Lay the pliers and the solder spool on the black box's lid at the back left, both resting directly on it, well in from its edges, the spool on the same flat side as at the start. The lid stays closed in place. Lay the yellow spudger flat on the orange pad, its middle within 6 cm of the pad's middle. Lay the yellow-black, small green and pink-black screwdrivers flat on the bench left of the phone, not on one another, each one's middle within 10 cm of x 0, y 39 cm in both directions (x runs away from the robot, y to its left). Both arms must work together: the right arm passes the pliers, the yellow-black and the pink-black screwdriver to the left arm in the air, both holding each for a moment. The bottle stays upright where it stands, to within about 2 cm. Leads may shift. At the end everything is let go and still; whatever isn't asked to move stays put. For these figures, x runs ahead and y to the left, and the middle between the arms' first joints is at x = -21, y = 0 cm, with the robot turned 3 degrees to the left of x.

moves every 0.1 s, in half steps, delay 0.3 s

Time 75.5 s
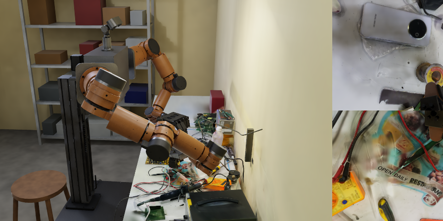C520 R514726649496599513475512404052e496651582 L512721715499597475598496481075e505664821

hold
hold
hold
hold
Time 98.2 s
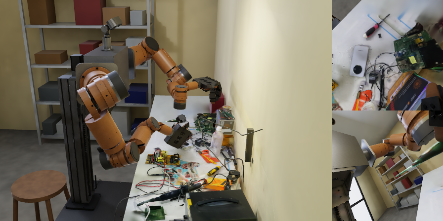C520 R516688710469464588492409459017e457676583 L577676776512599499520499598062e511653799

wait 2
L502498500502502496500e498502502
L504492496510510483500e495510513
L501486488519520470500e490518523
L492480475526532459500e487526533
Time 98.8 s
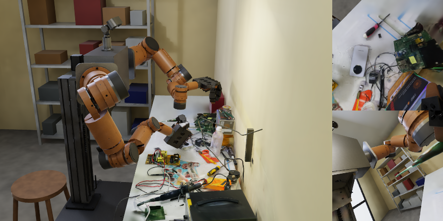C520 R516688710470462587493409458017e457676583 L577675776513599499520498598062e511653800

L475480454530544453500e484528540
L451486432530554453500e482530544
L423496415528562455500e480528546
L399510409524568459500e482526546
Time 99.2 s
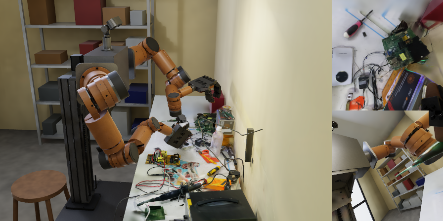C520 R516688710470462587493409458017e457676583 L576671771538592508535477591062e509657805

L381522415521568466500e484520544
L379528431518562474500e488516537
L395526452513550485500e491512529
L433518474505530491500e494508517
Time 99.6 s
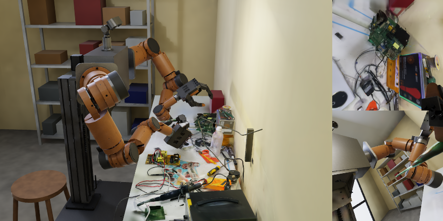C520 R516688710470462587493409458017e456676583 L558671753568573498559447561062e505663814

L473508491502510498500e496504504
L494502497
hold
hold
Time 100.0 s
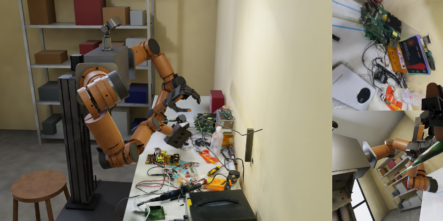C520 R516688710470462587493409458017e456676583 L541675744573566482567436538062e503665819

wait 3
L490488479499512494500e510494499
L465456427498540478500e533476491
L422430379500572460500e558450480
L376434363509596447500e576428475
L344472386522606442500e582410474
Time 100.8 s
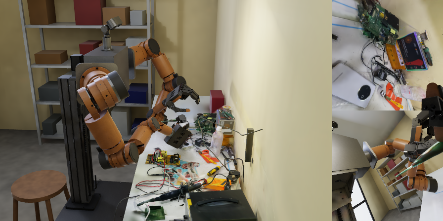C520 R516688710470462587493409458017e456676583 L538673739573563474568434532062e506663818

L347526432536600440500e576400475
L381568479543586444500e564402478
L429580513540562452500e547416485
L472556519527534469500e527446491
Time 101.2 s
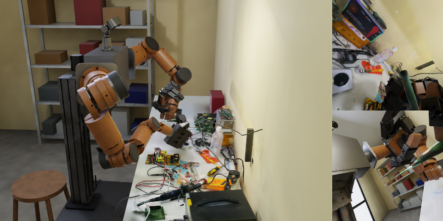C520 R516688710470462587493409458017e456676583 L509665714557543430542412479062e520648814

L495520509511512489500e510478497
hold
hold
hold
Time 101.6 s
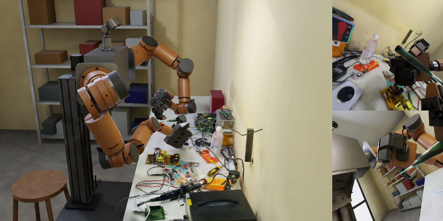C520 R516688710470462587493409458017e456676583 L495678715540548422502414449062e529633811

hold
L500500500500500500476
L500500500500500500476
hold
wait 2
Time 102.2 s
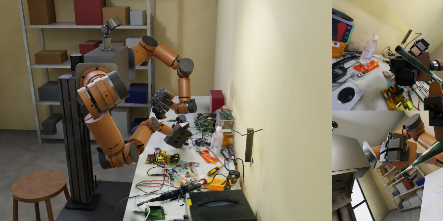C520 R516688710470462587493409458017e456676583 L495678715540548422502414448038e529633811

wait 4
L502502496e498504496
L509508485498502502500e491514489
L515512472494502503500e482528480
L521514466492502503500e475534474
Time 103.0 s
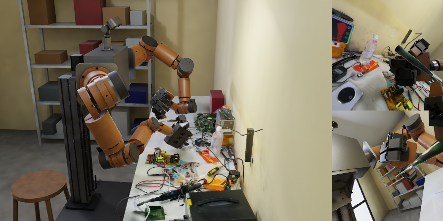C520 R516688710470462587493409458017e456676583 L496678715540548422502414448039e528634810

L521516464494502505500e471536471
L519516466494500505500e469536471
L515514472496500504500e469532475
L512512479498502502500e474524480
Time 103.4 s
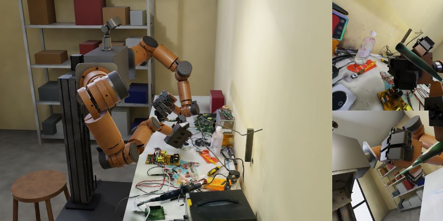C520 R516688710470462587493409458017e456676583 L499681709537546419503413451039e524639806

L507506487e483516486
L504502496e491508495
hold
hold
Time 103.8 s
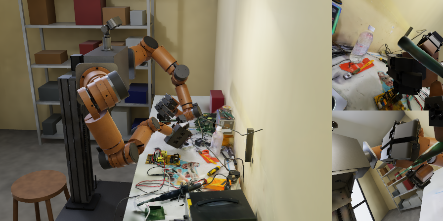C520 R516688710470462587493409458017e456676583 L502683704535545418505412453039e519644802

hold
hold
L500500500498500500468
L500500500498500500468
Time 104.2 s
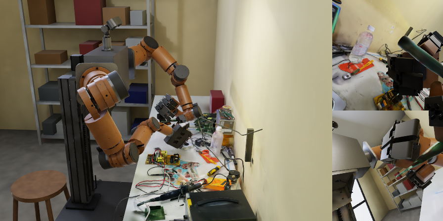C520 R516688710470462587493409458017e456676583 L503683703535545418505412453039e519645801

hold
L498500500500500500506
L500500500500500500505
hold
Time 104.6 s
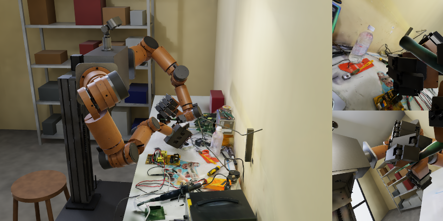C520 R516688710470462587493409458017e456676583 L503684703535545418505411454001e518645801

hold
hold
hold
hold
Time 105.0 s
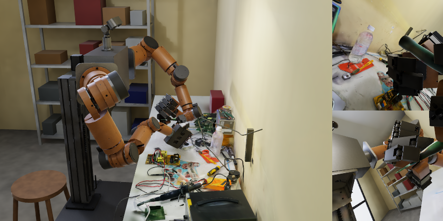C520 R516688710470462587493409458017e456676583 L503684703535545418505411454003e518645801

hold
hold
R500500500500500500517
R500500500500500500517
R500500500500500500505
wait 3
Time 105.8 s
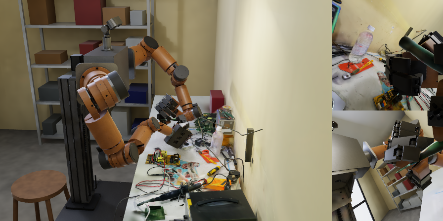C520 R516688710470462587493409458034e456676583 L503684703535545418505411454003e518645801

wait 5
L492496503498500502500e500502502
L469488509493500507500e496508504
L444476520487498513500e491516507
L425464531482496522500e487522509
L418452544479494528500e483528512
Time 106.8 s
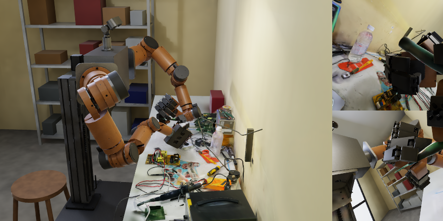C520 R516688710470462587493409458033e456676583 L501683704535544417506411455003e518646801

L421444554479490532500e479532514
L432440563480484538500e477534516
L450440567484478544500e473536517
L469446569492476545500e476532518
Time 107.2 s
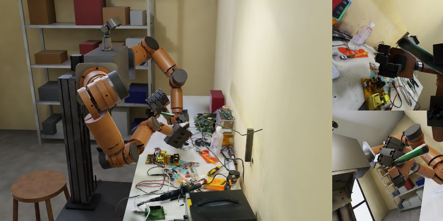C520 R516688710470462587493409458033e456676583 L485673712532536413523407470003e515651803

L487458570498474544500e476530518
L500472566504472542500e473528517
L506484558508476537500e475526514
L507494548511480531500e481520514
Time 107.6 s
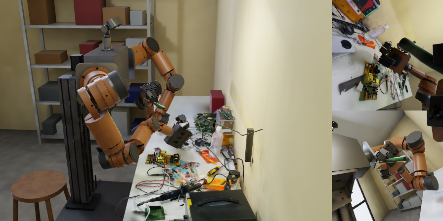C520 R516688710470462587493409458033e456676583 L477661726537538415555417486003e510657807

L507500535510486523500e485514510
L504502522506492516500e492508505
L501500508503498506500e496504502
hold
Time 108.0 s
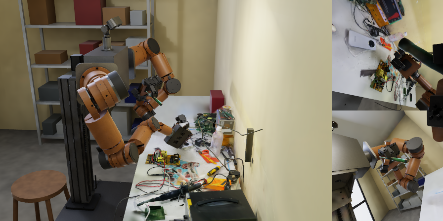C520 R516688710470462587493409458033e456676583 L479658738540553425575434493003e506662810

hold
hold
hold
L504512502502498502500e497506512
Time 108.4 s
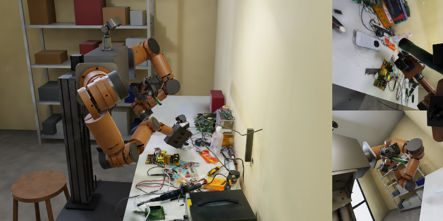C520 R516688710470462587493409458033e456676583 L479658740539556427578438494003e504663812

L517544508513492507500e488516543
L532588523525486512500e480526584
L544630544536482517500e467526618
L553664571544480520500e456518643
L554688605550478523500e449502656
L552698642554478523500e445484654
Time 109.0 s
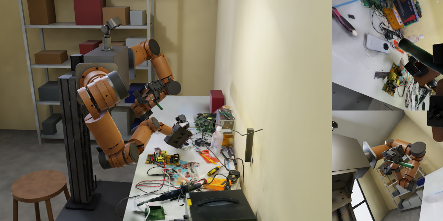C520 R516688710470462587493409458033e456676583 L483671743539568437583445491003e501666824

L545688672554482523500e448464644
L534664688552484521500e456450627
L525630680544486518500e466448602
L518590647534490515500e477454573
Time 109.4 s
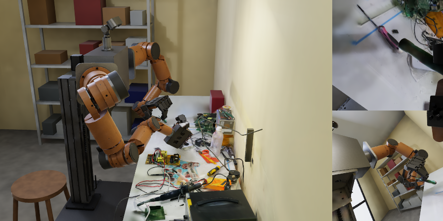C520 R516688710470462587493409458033e456676583 L494711767531591472592464487003e491666854

L511548591521496508500e490468543
L503516536508498503500e496488517
L501502508
hold
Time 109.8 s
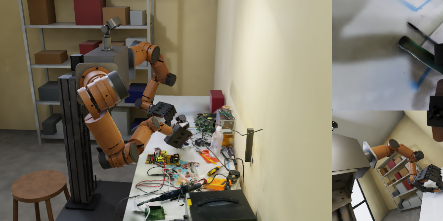C520 R516688710470462587493409458033e456676583 L499735800520598502597480487003e484657874

hold
hold
R500500500500500500521 L494500501500500500525
R500500500500500500521 L490498501500500500525
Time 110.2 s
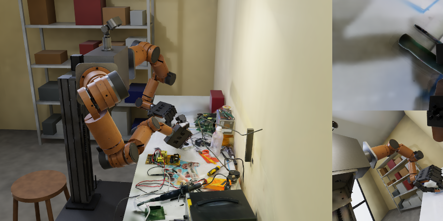C520 R516688710470462587493409458033e456676583 L499736803519598504597481487003e484655876

R500500500500500500507 L492490501500500500509
Re525492488 L498484500
Re531490485 L500484500
L500484500
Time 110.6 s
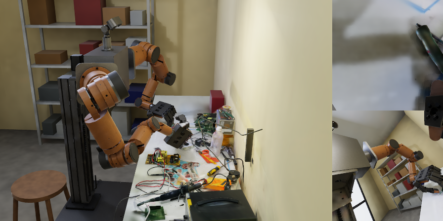C520 R516688710470462587493409458055e457676582 L498736803520598504597481487029e484655876

L500486500
L500488500
Re527490489 L500488500
Re529490487 L500488500
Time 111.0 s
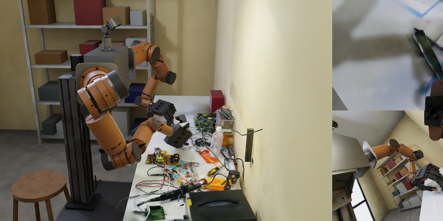C520 R516688710469462587493409458055e460675581 L498732803520598504597481487029e485654877

L500490500
L500492500
L502492500
L502494500
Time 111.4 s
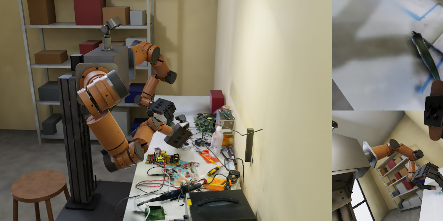C520 R516688710469462587493409458055e462674580 L498730803519598504597481487029e485653878

Re521492492 L500494500
Re523490492 L500494500
L500494500
L500496500
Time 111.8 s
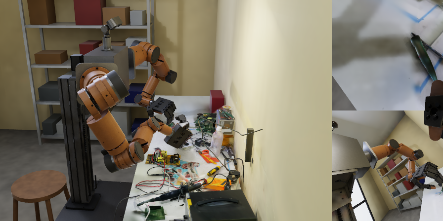C520 R516688710470462587493409458055e463674580 L498729803520598504597481487029e486652878

L500496500
L500494500
L500494500
Re516492494 L500496500
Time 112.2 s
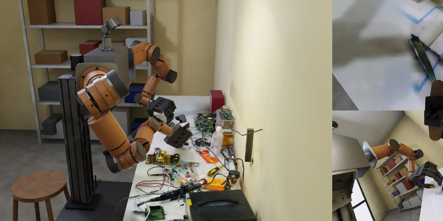C520 R516688710469462587493409458055e465673579 L498728803519598504597481487029e486651879

Re518492494 L500496500
L500494500
L500494500
L502496500
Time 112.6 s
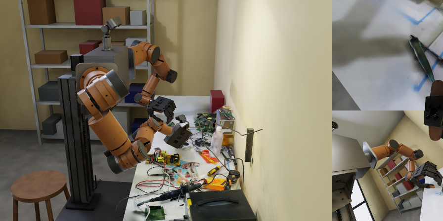C520 R516688710470462587493409458055e467672578 L498727803519598504597481487029e487651879

hold
hold
hold
hold
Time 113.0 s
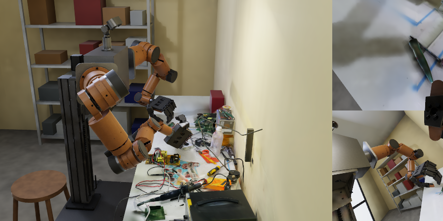C520 R516688710469462587493409458055e467672578 L498726803520598504597481487029e487650879

hold
L503500510498504502525
L506502522499506506525
L511502527501506506508
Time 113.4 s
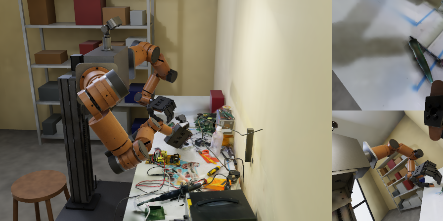C520 R516688710470462587493409458055e468672578 L498726803520598504597481487029e488650879

L511502527501508506500
L511502527501508506500
L511502527501506506500
L511504527501506506500
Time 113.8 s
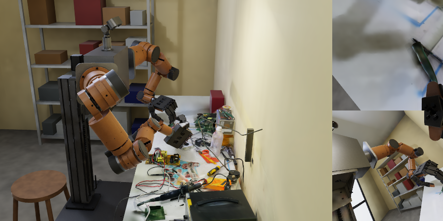C520 R516688710470462587493409458055e468672578 L499726807515599502597485483054e491645881

L510508525503506506500
L510510525503506506500
L510508525501506506500
L510508525500508504500
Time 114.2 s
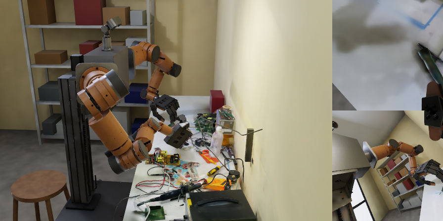C520 R516688710470462587493409458055e468672578 L501727813510599502597490478054e495639883

L506506516
L503514506
L500524500
L500528500
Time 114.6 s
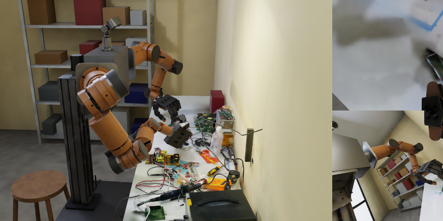C520 R516688710470462587493409458055e468672578 L503729818506600502596494473054e497636884

L500524500
L500520500
L490510505
L483502510
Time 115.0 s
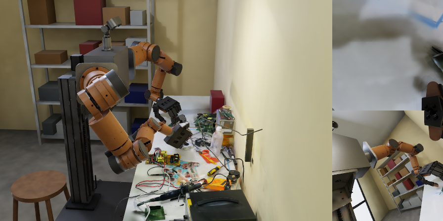C520 R516688710470462587493409458055e468672578 L503733818507600502596494473054e496638883

L483500510
L487500509
L496490502
L504478496
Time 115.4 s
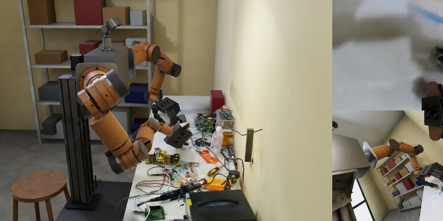C520 R516688710470462587493409458055e468672578 L501735819507600502596494473054e495640883

L504484498
L502482500
L500476500
L500472500
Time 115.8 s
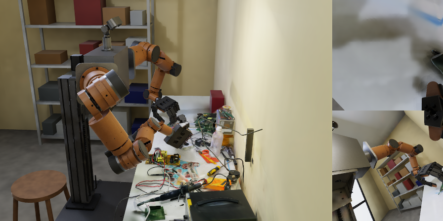C520 R516688710470462587493409458055e468672578 L501733820507600502596494473054e495638884

L502472500
L502472500
L500472500
L500484500
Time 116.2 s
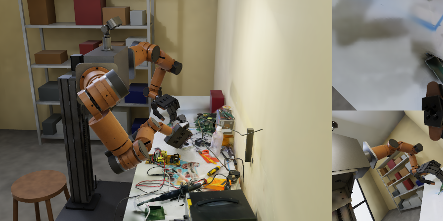C520 R516688710470462587493409458055e468672578 L501727820507600502596494473054e497635885

hold
hold
hold
L507508487498496498500e495516494
